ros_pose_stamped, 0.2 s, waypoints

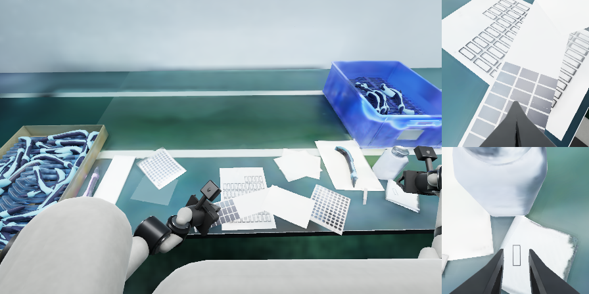R 499 -544 59, 60 -12 -79, -18 -98 1, 24. L 417 74 36, 52 -62 -59, -77 -64 -1, 0. Base. Camera 63 62 653, 72 0 -70, 0 -100 -1
right_pose: {position: {x: 0.4988, y: -0.5445, z: 0.0593}, orientation: {x: 0.944, y: -0.081, z: 0.319, w: 0.035}}
right_gripper: {position: 0.0239}
left_pose: {position: {x: 0.4174, y: 0.0743, z: 0.0361}, orientation: {x: 0.806, y: -0.382, z: 0.409, w: 0.190}}
left_gripper: {position: 0.0000}
base: {forward: 0.0000, left: 0.0000, turn_left: 0.000}

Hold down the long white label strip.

right_pose: {position: {x: 0.4955, y: -0.5191, z: 0.0602}, orientation: {x: 0.945, y: -0.083, z: 0.315, w: 0.026}}
right_gripper: {position: 0.0283}
base: {forward: -0.0001, left: 0.0000, turn_left: -0.001}
